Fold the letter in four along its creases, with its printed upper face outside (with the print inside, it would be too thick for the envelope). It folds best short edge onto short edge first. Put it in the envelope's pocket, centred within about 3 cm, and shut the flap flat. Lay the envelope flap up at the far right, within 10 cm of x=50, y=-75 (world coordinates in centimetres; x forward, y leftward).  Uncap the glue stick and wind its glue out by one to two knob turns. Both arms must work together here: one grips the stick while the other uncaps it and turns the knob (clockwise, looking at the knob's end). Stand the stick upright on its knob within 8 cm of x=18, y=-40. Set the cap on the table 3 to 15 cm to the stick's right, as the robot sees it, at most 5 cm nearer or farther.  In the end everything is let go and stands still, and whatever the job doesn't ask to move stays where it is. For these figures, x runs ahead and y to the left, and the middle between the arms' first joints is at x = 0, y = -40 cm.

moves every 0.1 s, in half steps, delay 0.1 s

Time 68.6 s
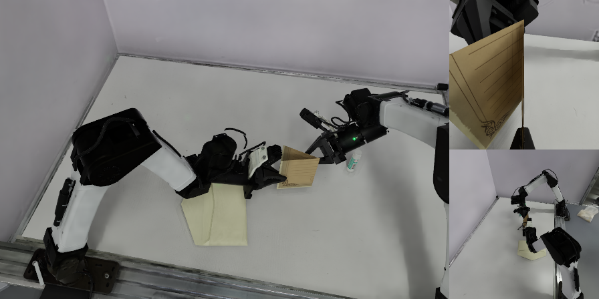C553 R542686377415549483478436427000 L535693370596527504504500400001

R484490496508502506500
R484488496508502506500
R484486498510500506500
R484488496508498506500
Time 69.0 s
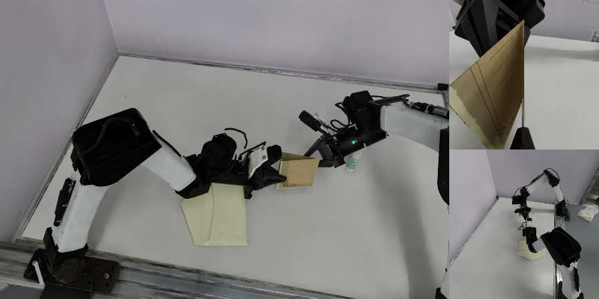C553 R542686376414549485477436426000 L535692370596527503503500400001

R484488498506498506500
R484490500504498504500
R484490500504498504500
R486490500504498504500
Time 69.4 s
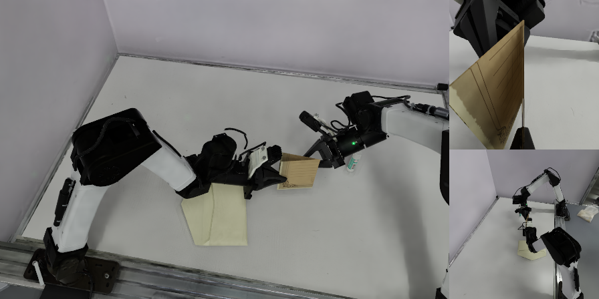C553 R542686375414549485477437426000 L535692369596526502503500400001

R486490500504498504500
R488490498
R490492498
R494494496
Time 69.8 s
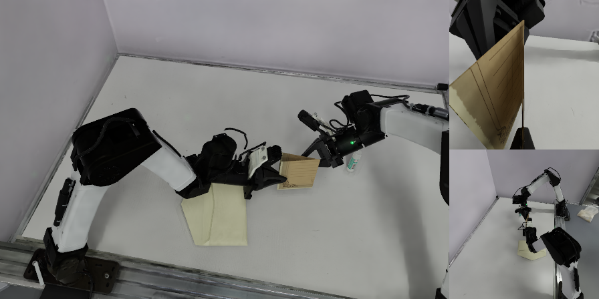C553 R541685376414548486478438424000 L535692369596526502503500400001

R496496496
R498498496
R498498496
R498498496
R498498496
R498498496
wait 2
R518488518
R539476539
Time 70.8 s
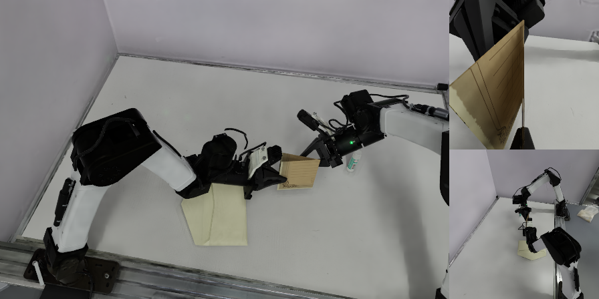C553 R540685376413548486478438424000 L535692369596526502502500400001

R549470549
R549484547 L470494505500500502499
R551510535 L442486498500510504499
R543522525496502494500 L428484494498514506499
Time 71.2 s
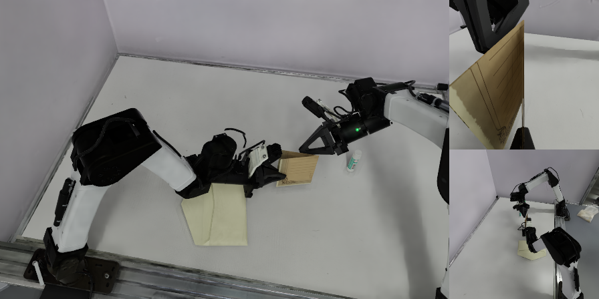C553 R542678379412545484482438424000 L534693373596528508509501400001

R533522525 L416468490500520504499
R527520525504502494500 L418452486502524502499
R525522525504502494500 L423458480502526502499
R517524524498504486523 L419468478500528504499
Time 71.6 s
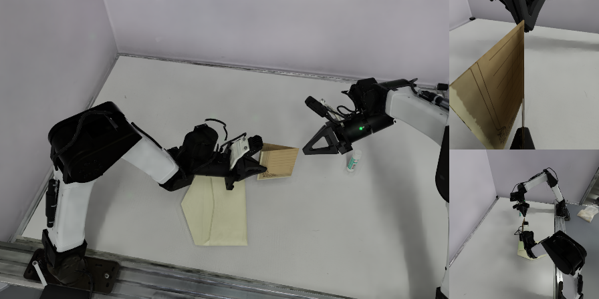C553 R544677379413545482482436425000 L520690379594532511511501401001

R507526522491504476523 L417476474500532506499
R501528522487506472520 L423486470498532506499
R500538518483508462525 L419486476498532506499
R496546510479508455524 L419486476496532506499
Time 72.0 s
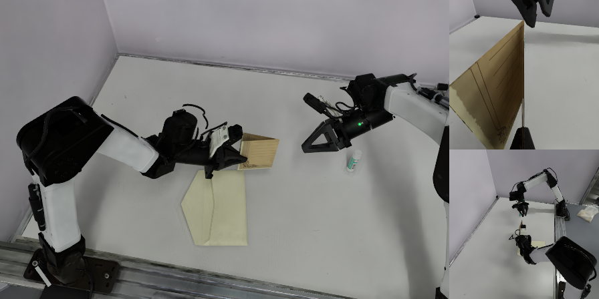C553 R542675379414548480479433428030 L508688383593535508508503400001

R500548512479510455516 L425488472494532506499
R502550514481512453524 L421488476494532506499
R504552514481514451524 L421486476494534504499
R506552516483514452516 L431484478494534502499
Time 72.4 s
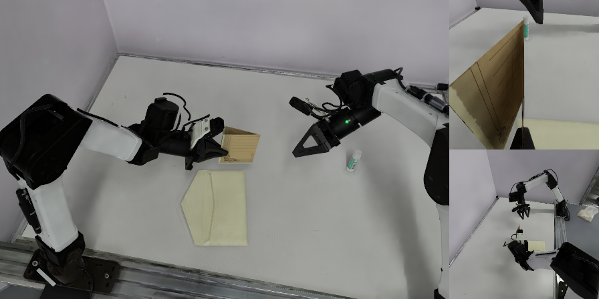C553 R538676377421556476470430435061 L497688387591541506505503400001

R502552516485514450524 L432474490496534500499
R502554514485516448524 L436466494498534498499
R506552516489516452516 L442466490496534496499
R504554516489518450500 L438472492494532496499
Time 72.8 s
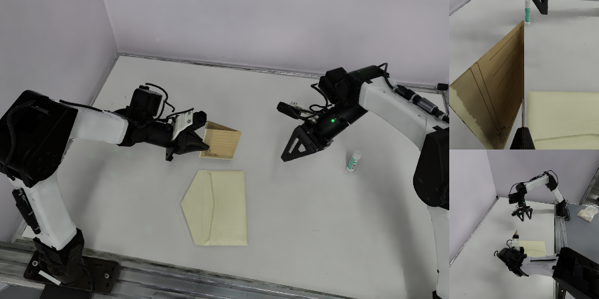C553 R533678375430566473457430442091 L485688393588547502500504400001

R502554518491520448500 L436480490490532496499
R503552522495520450500 L442488486486530494499
R502554518497522450500 L440492492484530494499
R502556518497524448500 L442492492484528492499
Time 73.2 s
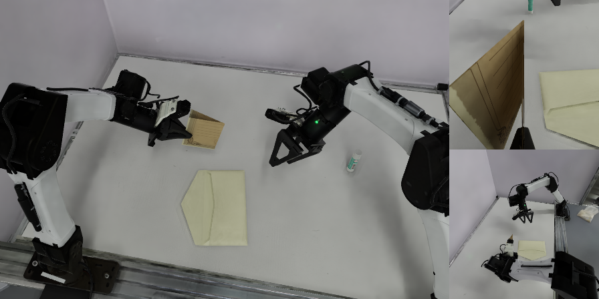C553 R529680372440574472444435449091 L474687400585552499494507400001

R503554524499524450500 L452484493484526490499
R495556526503528448500 L473478477484522486499
R491562520506532444500 L495474460484518482499
R486566518508538440500 L511470456485514480499
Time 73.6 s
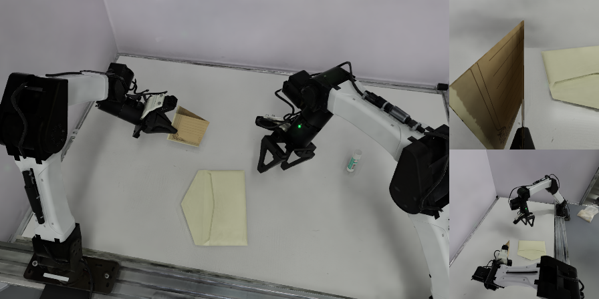C553 R523684369453584473428445457091 L465689405582557492486505401001

R479564519512540438500 L515470462487510478499
R475568523518544440500 L519468469487510478499
R479570525522546441500 L519468473489508478499
R479572523526550445500 L519468476489506478499
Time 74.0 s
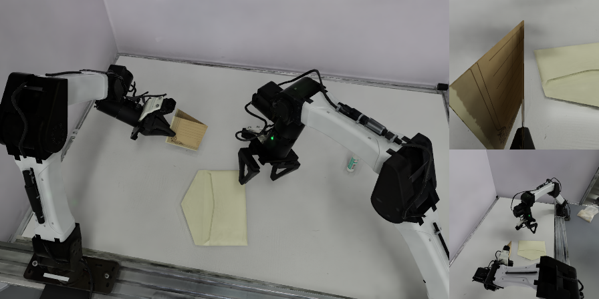C553 R515688364467592478415461466091 L465689402582557489484504401001

R475570529531552447500 L516472484491504480499
R471570529537554453500 L514476490492502482499
R467568535541552457500 L510480494494502486499
R485556544537542467500 L508486498498500490499
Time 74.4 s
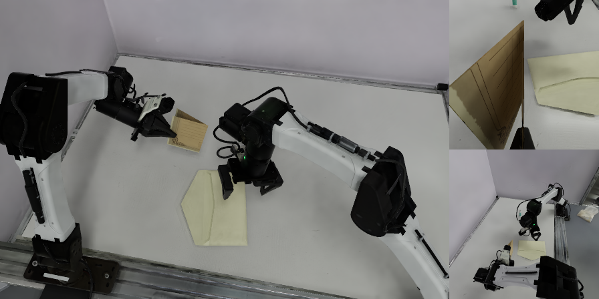C553 R507695358483598488404481479091 L466687400585551485483501402001

R487552552541542473500 L506492500
R497548554539540475500
R494546558541538477500
R500544560537530481500
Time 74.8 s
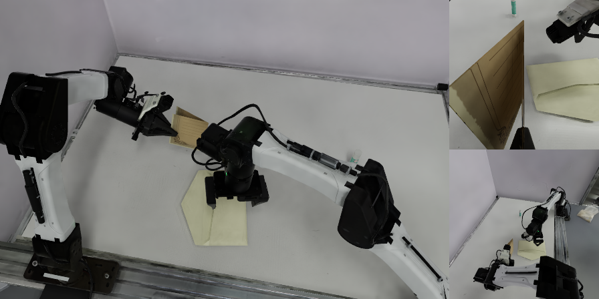C553 R501701356493600500400493494091 L467685400587548484482500402001

R503546554530522485500 L498504502
R509540554526516489500 L498504500
R510540558524512491500 L498504500
R514544556522510489500 L498504498
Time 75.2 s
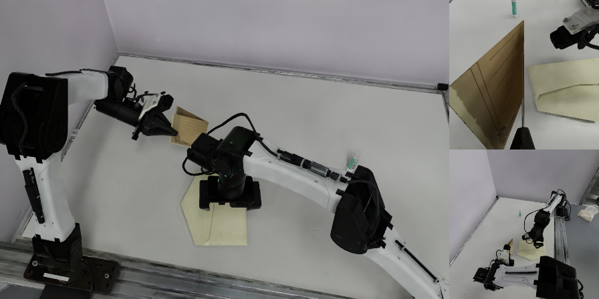C553 R498704355495600504400495499091 L467685400587548485482501402001

R515538554520508489500 L498504496
R515540554520508489500 L498504496
R517546552518506488500 L498504496
R517550552520506489500 L498502498
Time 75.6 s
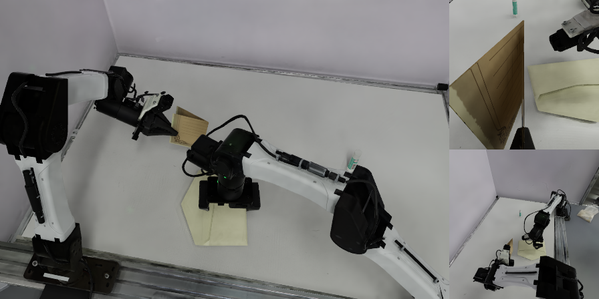C553 R498705356495600505400495501091 L467685400587548485483501402001

R519546551520506489500
R519540551518506488500
R517528552520506489500
R515522554520506491500
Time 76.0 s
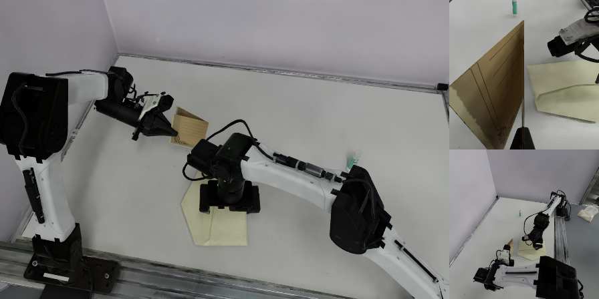C553 R498708356496600504400496501091 L467685400587548485483500402001

R515522554520506491500
R515522554520506491500
R513520550520506491500
R511510542518504492500
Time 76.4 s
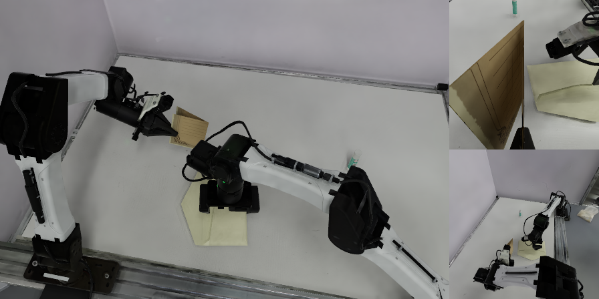C553 R498710357497600506400497501091 L467685400587548485483500402001

R511500532514502494500
R509492524510502496500
R508492518506502498500
R506494510
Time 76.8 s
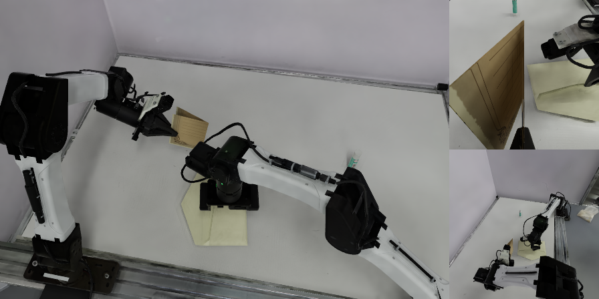C553 R499711361500599512400500502091 L467686400586548485483500402001

R506500502
R504504496
R502504492
R502504492
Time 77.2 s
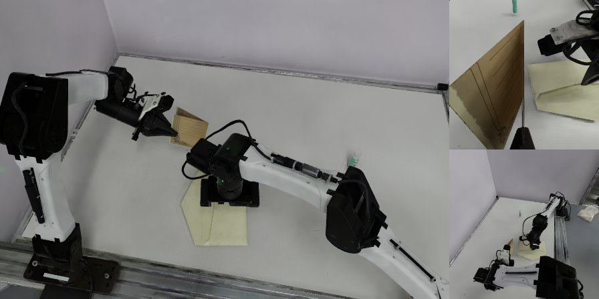C553 R499711362500599514400499502091 L467686400586548485483500401001

R502504492
R502504492
R502504492
R502504492
R502504494
R502504494
R502502494
R500502494
R500502496
R500502496
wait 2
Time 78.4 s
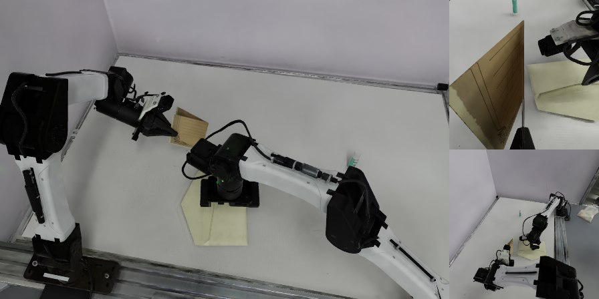C553 R499711362500599513400499502091 L467686400586548485483501402001

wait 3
R504500508
R506500514502496500500
R506500514
R506500514
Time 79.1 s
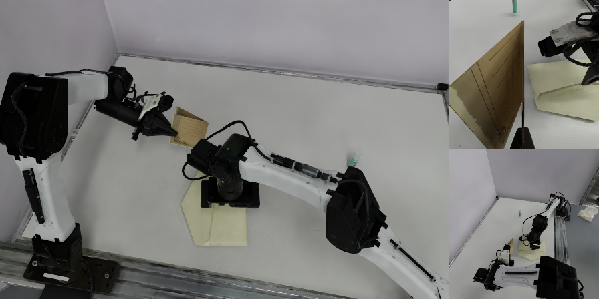C553 R500711362500599513400500501091 L467686400586548485483501402001

R506498512
R504502512
R504506512
R504510512
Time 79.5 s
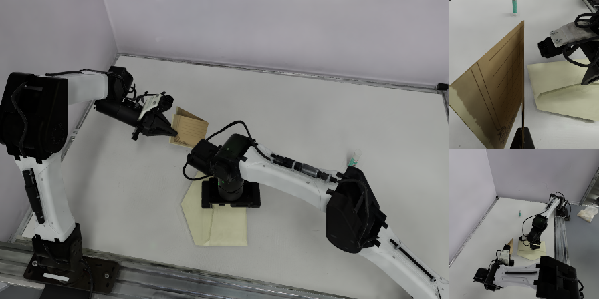C553 R500712362501599512400501500091 L467686400586548485483501402001

R502510514
R498510516
R496506518504502506500
R496508518504502506500
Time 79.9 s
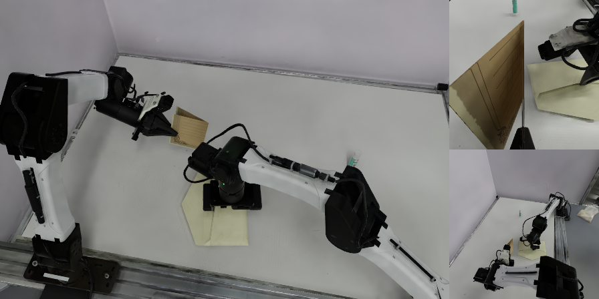C553 R501714361502599512400502500091 L467686400586548485483501402001

R496510516504502504500
R496506516
R496506516
R496506516
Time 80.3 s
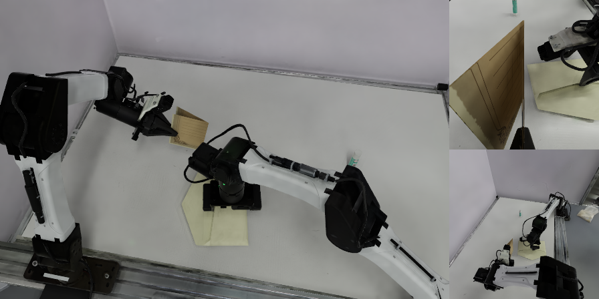C553 R501714361502599511400502500091 L467686400586548485483501402001

R496506516
R496506516504502504494
R496506516504502504494
R498506516
R502506516
R502506516
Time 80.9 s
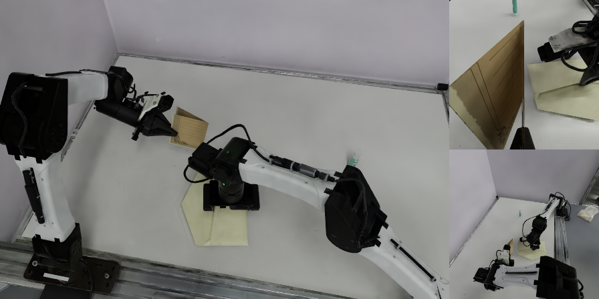C553 R500714361501599511400501500087 L467686400586548485483501402001

R502504516
R502506516504502500493
R502506516504502500493
R504504516504502500495
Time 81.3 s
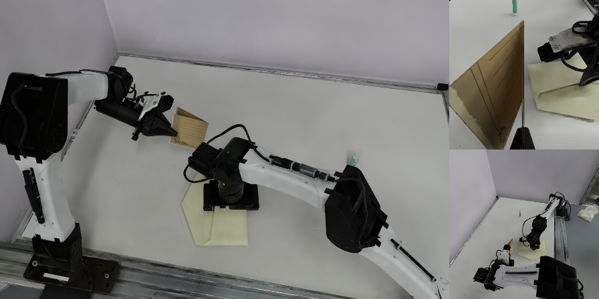C553 R500714362500599512400500500084 L467686400586548485483501402001

R504506512
R502506512
R504506512
R502506512
R502504512
R502504512
R502504510
R502504510
R502504510
R502504510
R502504510
R502504510
R502504510
R502480510
R502454508
R502456508
R502458500
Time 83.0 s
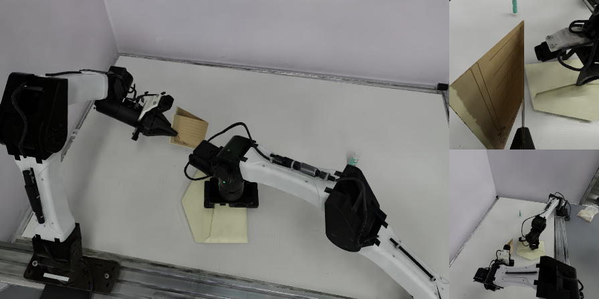C553 R500713365500599514400499502083 L467686400586548485483501402001

R502464488
R500468482
R527470475498504500500
R555472465498510500500
